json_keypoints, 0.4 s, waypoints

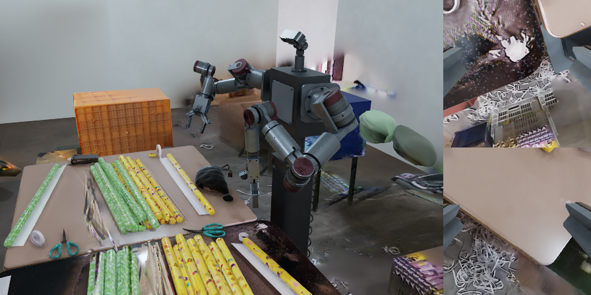R 323 -462 142, 32 2 -95, 62 -76 19, 82. L 329 384 115, -10 -5 -99, -37 -92 9, 82. Camera 936 1678 855, -32 -88 -34, -94 34 0
{"right": {"points": [285.4, -464.8, 255.9, 291.9, -423.1, 132.5, 355.0, -501.1, 151.7]}, "left": {"points": [341.0, 390.6, 233.9, 309.8, 336.8, 119.3, 347.8, 431.3, 110.2]}}

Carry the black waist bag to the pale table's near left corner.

{"right": {"points": [285.5, -464.9, 255.9, 292.0, -423.1, 132.6, 355.1, -501.2, 151.7]}, "left": {"points": [352.2, 275.4, 207.5, 294.7, 239.1, 96.2, 373.3, 302.9, 81.7]}}
